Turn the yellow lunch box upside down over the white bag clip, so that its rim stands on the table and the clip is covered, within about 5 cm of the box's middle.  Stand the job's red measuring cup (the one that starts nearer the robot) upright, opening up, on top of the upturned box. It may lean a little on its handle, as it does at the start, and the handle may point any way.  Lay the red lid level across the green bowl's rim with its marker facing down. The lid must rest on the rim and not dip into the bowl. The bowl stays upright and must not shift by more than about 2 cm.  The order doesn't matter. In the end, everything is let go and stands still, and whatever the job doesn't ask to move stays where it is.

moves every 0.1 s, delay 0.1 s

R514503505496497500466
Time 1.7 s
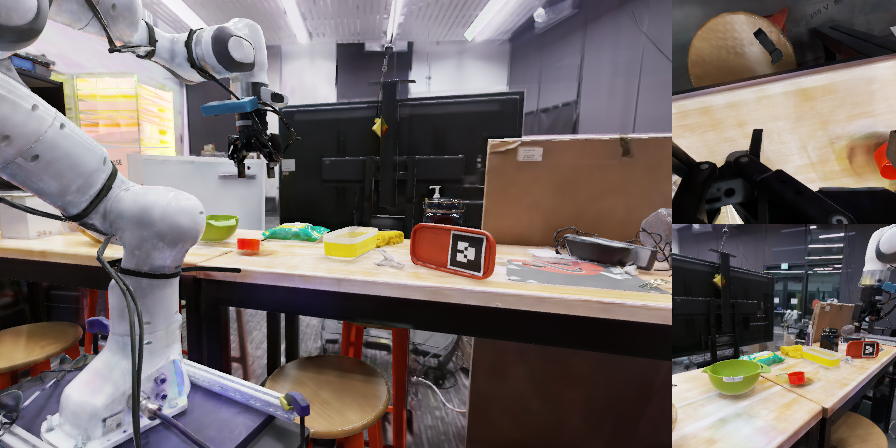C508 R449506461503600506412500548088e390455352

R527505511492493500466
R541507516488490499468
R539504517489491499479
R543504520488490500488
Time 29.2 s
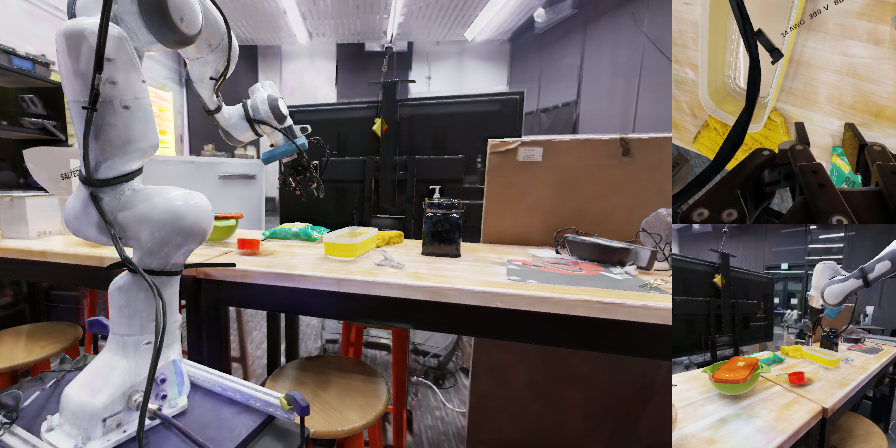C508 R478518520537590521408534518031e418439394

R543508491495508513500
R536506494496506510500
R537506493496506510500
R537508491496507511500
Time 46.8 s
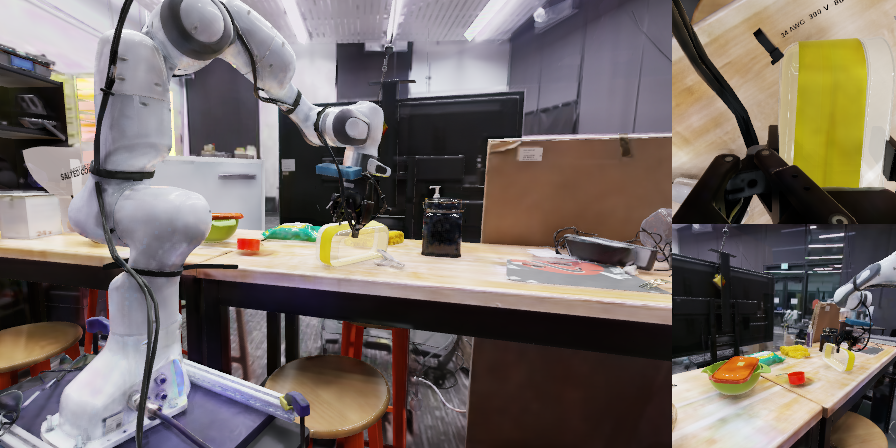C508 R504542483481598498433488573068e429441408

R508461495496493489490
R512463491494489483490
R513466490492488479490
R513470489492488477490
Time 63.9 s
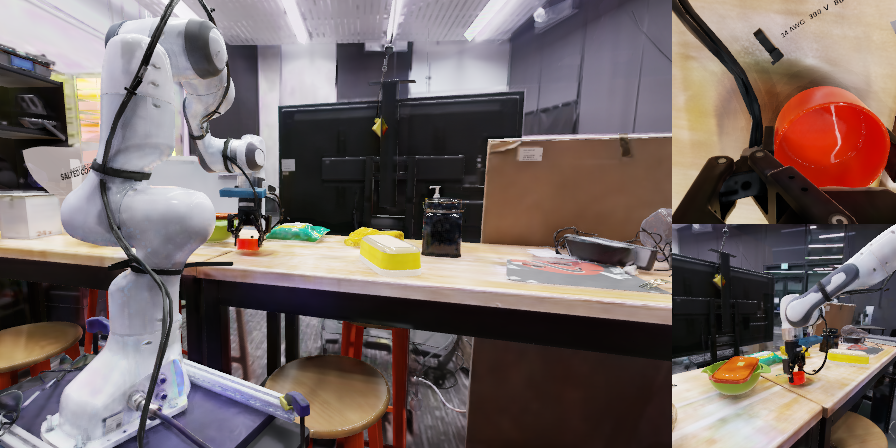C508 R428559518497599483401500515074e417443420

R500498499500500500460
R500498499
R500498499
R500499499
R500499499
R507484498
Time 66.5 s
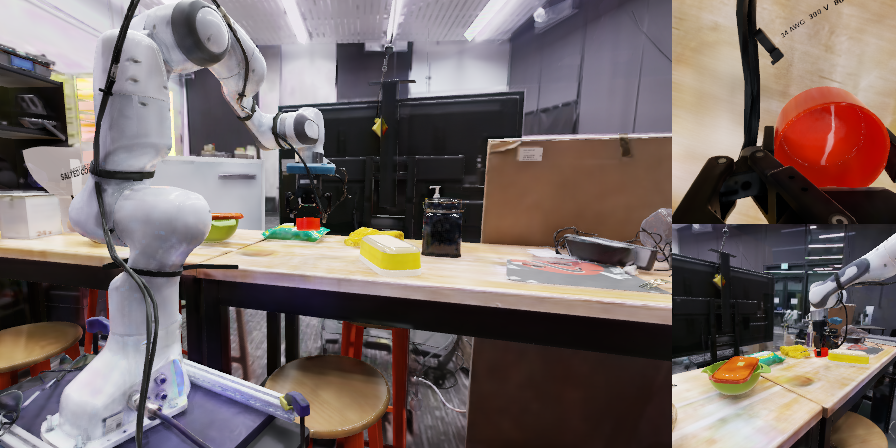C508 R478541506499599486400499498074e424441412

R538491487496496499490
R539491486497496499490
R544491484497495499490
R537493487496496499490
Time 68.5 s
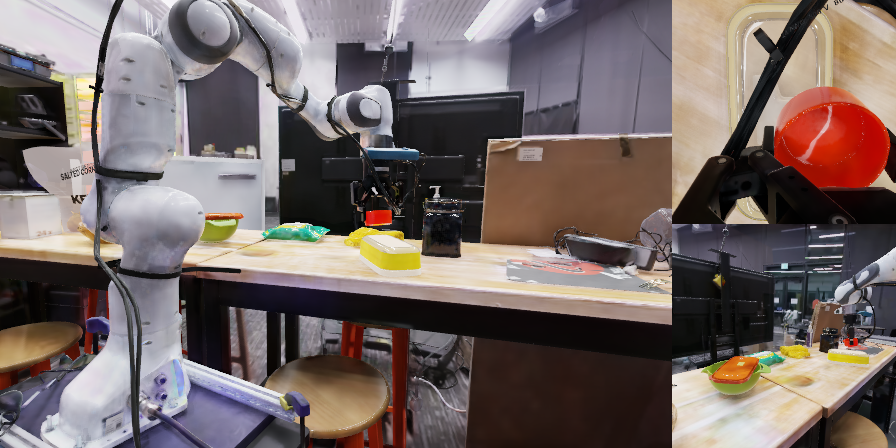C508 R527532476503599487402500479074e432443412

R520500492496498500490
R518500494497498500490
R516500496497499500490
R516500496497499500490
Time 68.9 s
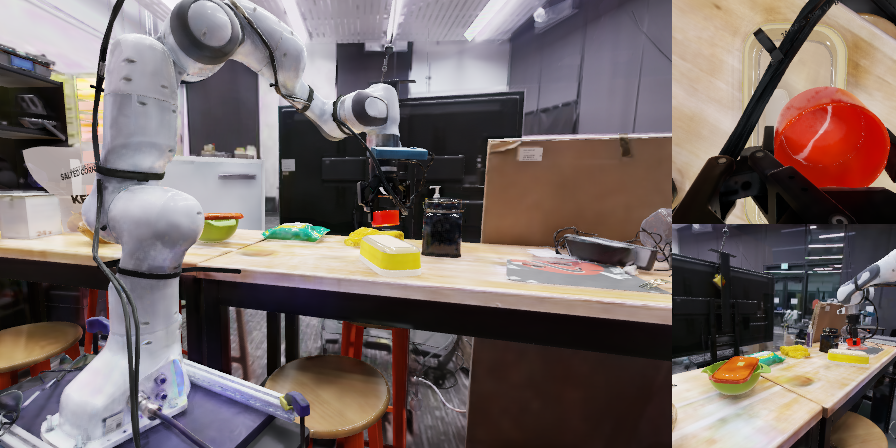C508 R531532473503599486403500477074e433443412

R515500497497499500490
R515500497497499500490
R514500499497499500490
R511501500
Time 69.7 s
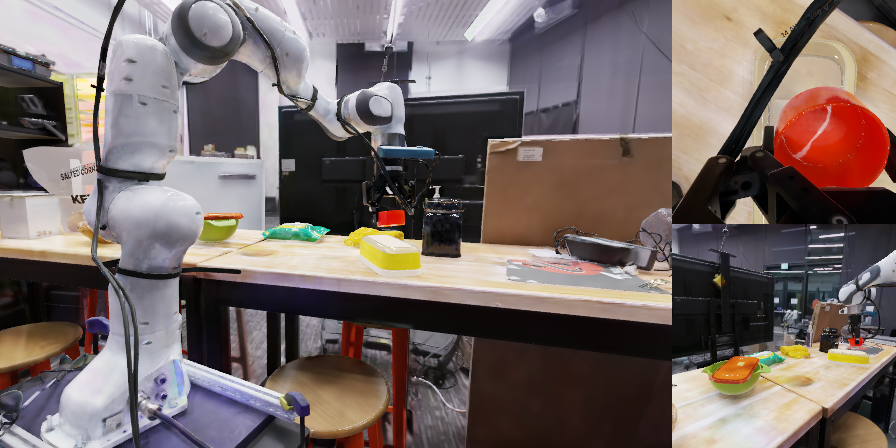C508 R534532471504599486403500475074e434443413

R507501502
R505500502
R502500501
hold
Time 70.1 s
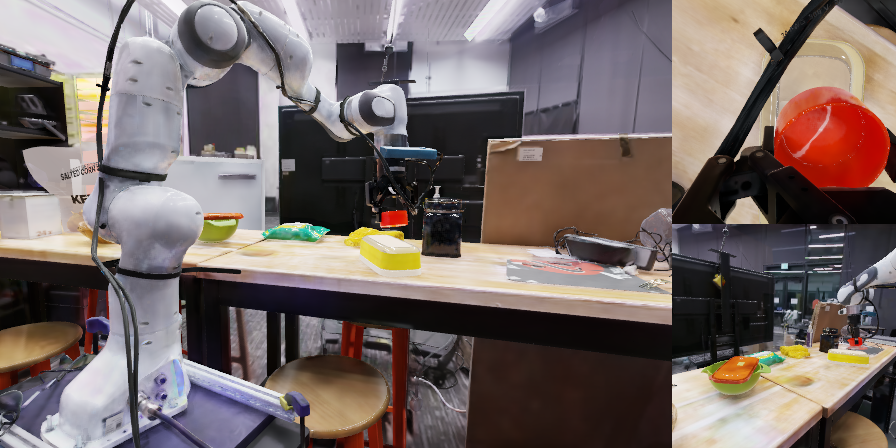C508 R536532471504599484403500475074e435444415

R498499500
R498499499
R498499499
R498499499
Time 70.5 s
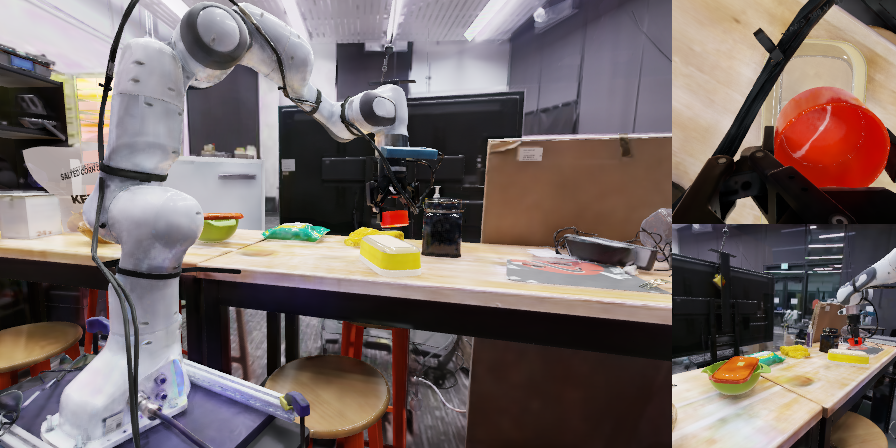C508 R536532471504599483403499475074e436445415

R498499500
R498499500
R498499499
R498499499
R498499499
R498510500
R497521502500501500490
R498526502
R500528503
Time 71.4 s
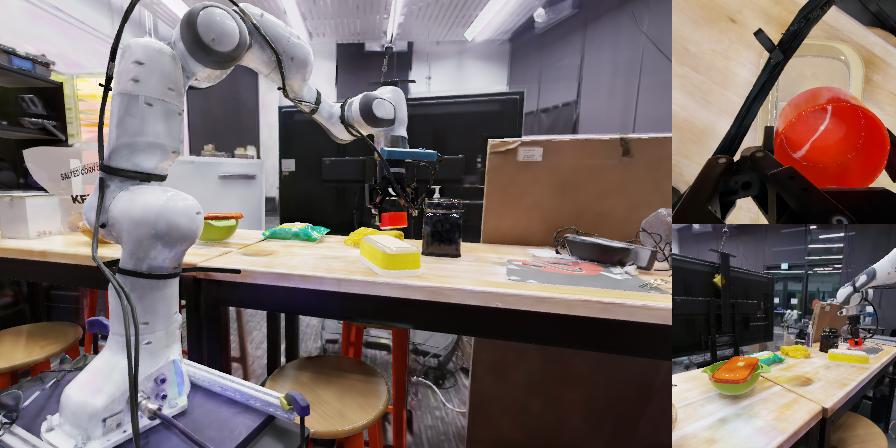C508 R535535471502598483403498475074e436445416

R503523504
R504519505502502498490
R505513506502502498490
R505509506502502498490
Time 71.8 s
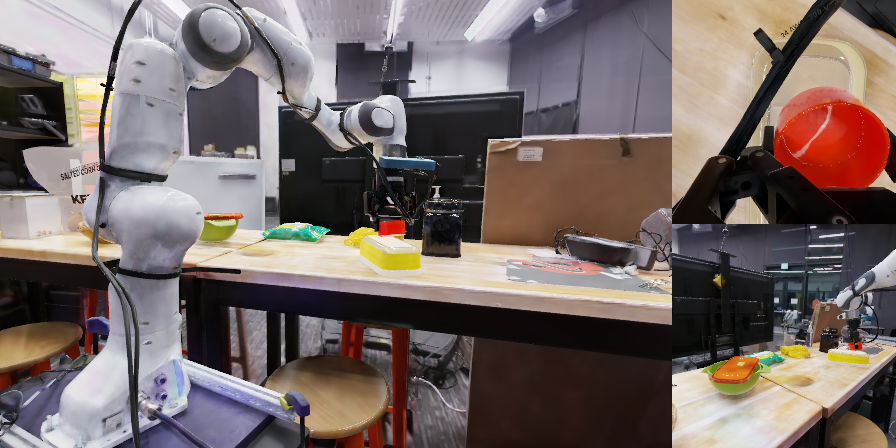C508 R534539470502598482403497475074e436445416

R505508506502502498490
R505507506502502498490
R505507506502502498515
R505507506502502498515
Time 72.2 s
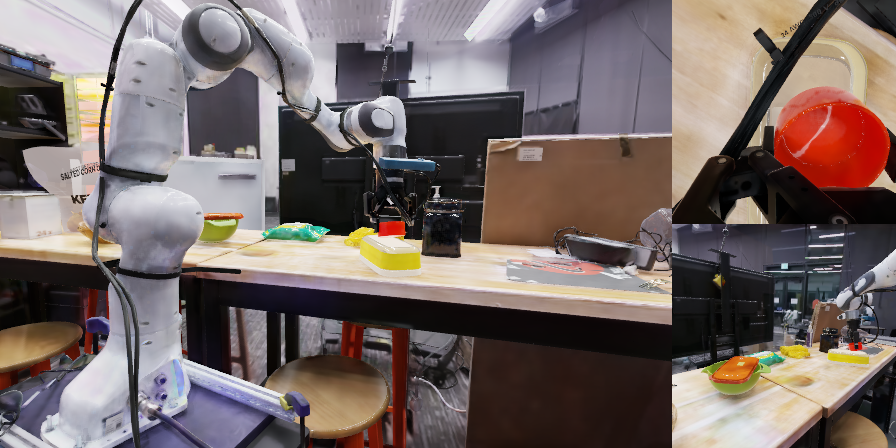C508 R534539470502598482403498475074e436445416

R504507505502502498515
R502506503501502499510
R501504502
R500502501
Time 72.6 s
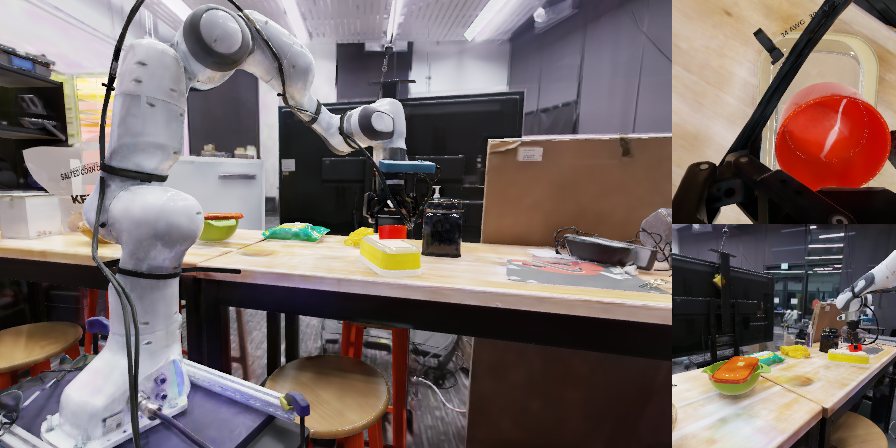C508 R535541471504598483403500476088e437445417

hold
hold
hold
hold
hold
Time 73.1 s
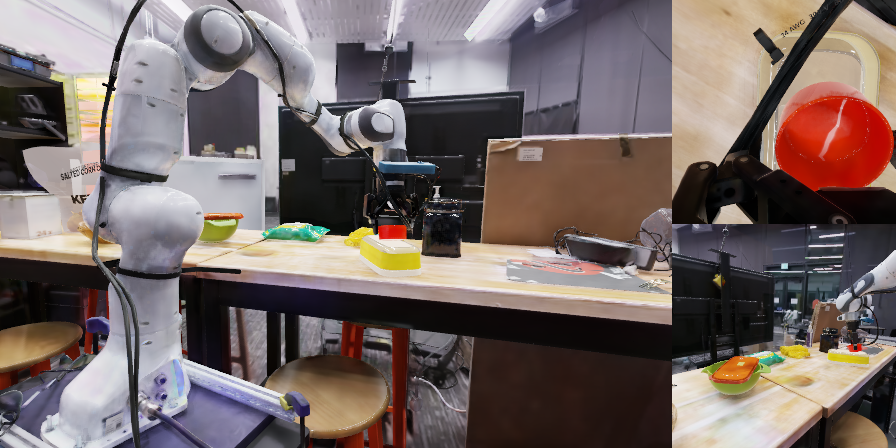C508 R535541472504599483403500477088e437445417

R499487502
R499474504
R498460505
R496449503
R494440501
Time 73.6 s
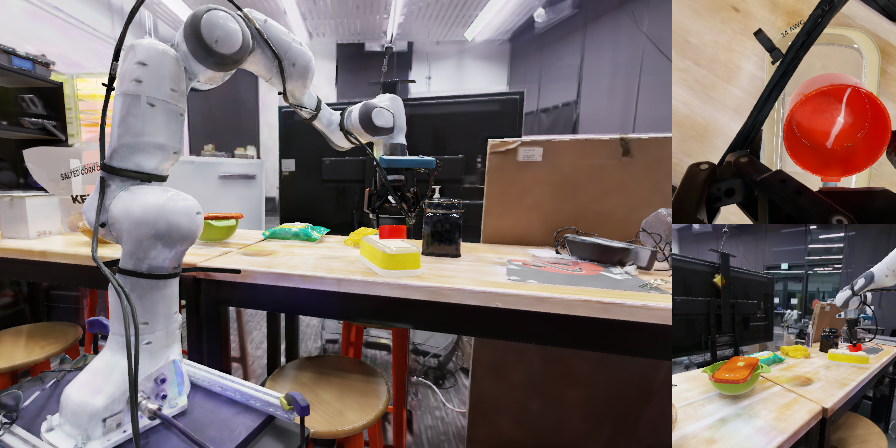C508 R536536474505599484403501476088e436445417

R494436499
R495452498
R495470497
R496487496
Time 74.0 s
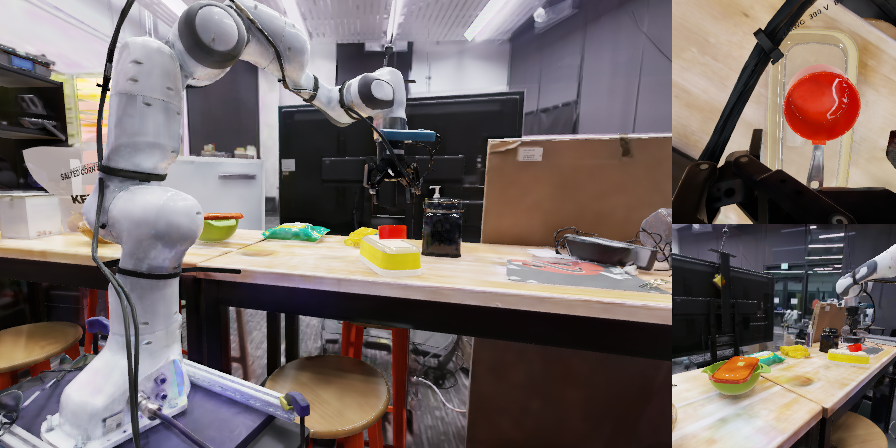C508 R536520475505599486403502477088e435444415

R496496495497499502500
R496497495497499502500
R496497495498499502500
R498497496
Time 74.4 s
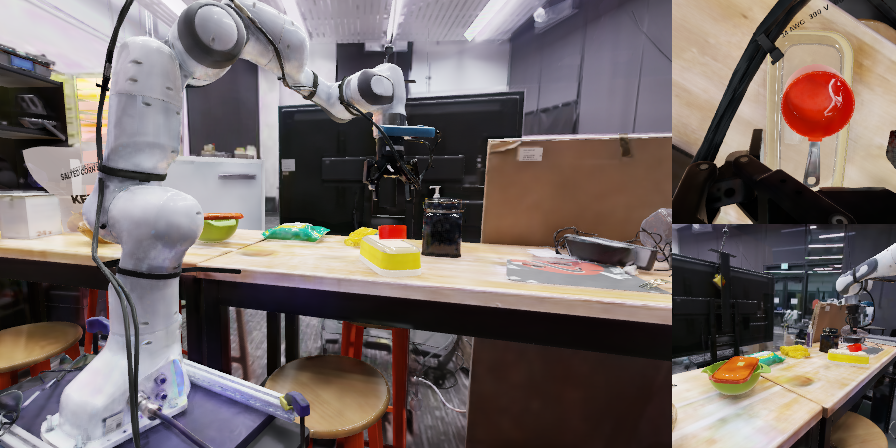C508 R535519475504599485403501477088e435444415

R500497497
R501498498
R501499498
R502500498
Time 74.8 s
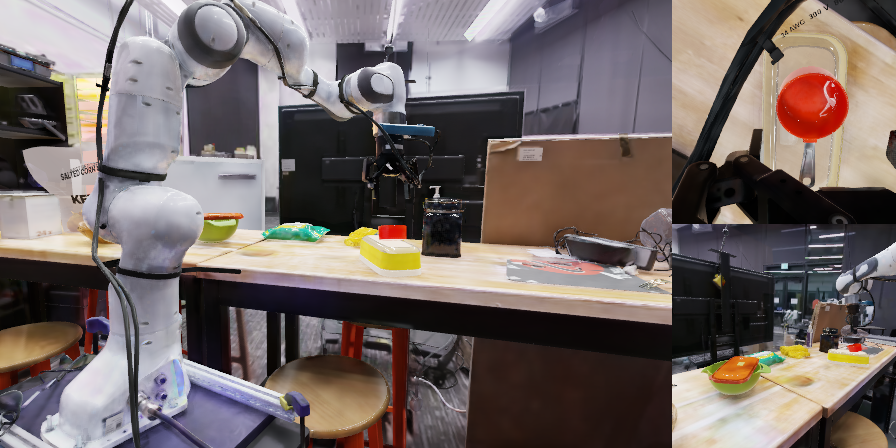C508 R534518474503599484403500477088e435444415

R502500499
hold
hold
hold
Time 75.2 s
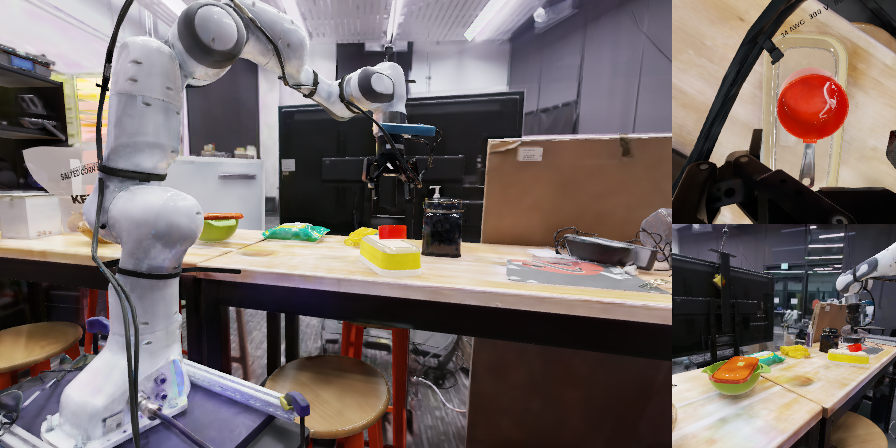C508 R535518474503599484403499476088e435444415

hold
hold
hold
hold
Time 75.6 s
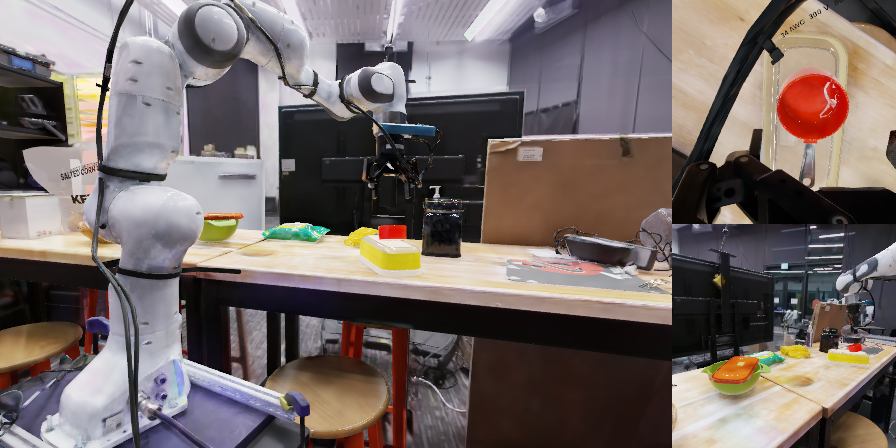C508 R535518474503599484403499476088e435444415

hold
hold
hold
hold
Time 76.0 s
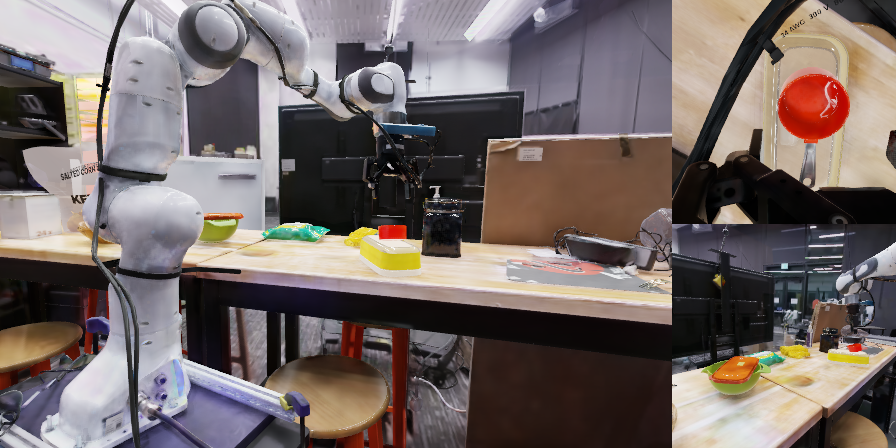C508 R535518474503599484403500476088e435444415

hold
hold
hold
hold
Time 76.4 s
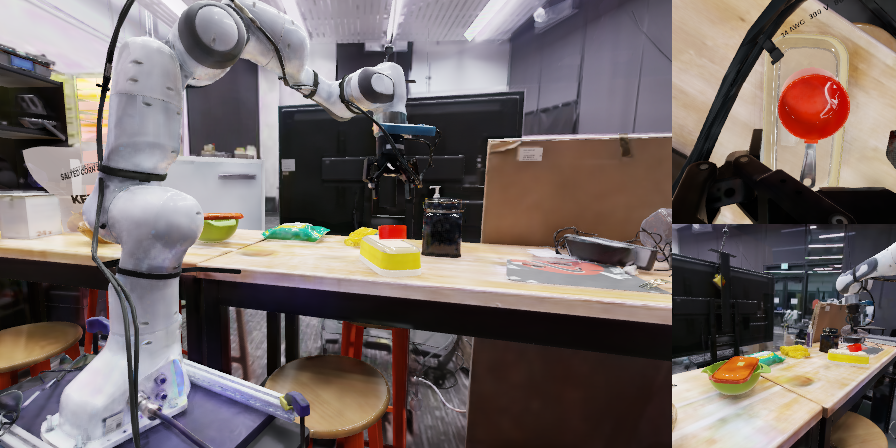C508 R535518474503599484403500476088e435444415

done
